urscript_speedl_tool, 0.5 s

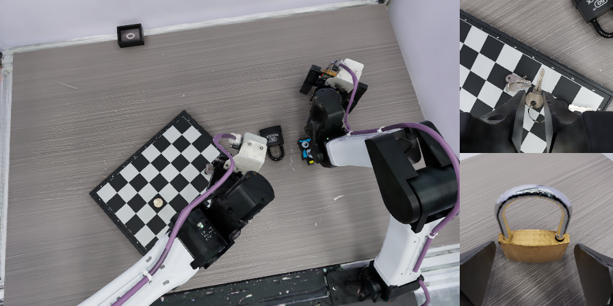R 272 715 395, 40 17 90, 91 -1 -41, 86. L -2 641 134, 9 65 75, 95 18 -27, 18. Camera 755, 0 96 27, 100 0 0

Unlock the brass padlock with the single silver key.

speedl(in_tool([0.015, 0.053, -0.116, 0.09, -0.07, -0.13]), a=5) # right
rq_move(1) # right
speedl(in_tool([0.000, 0.000, 0.000, 0.00, 0.00, 0.00]), a=5) # left
rq_move(255) # left
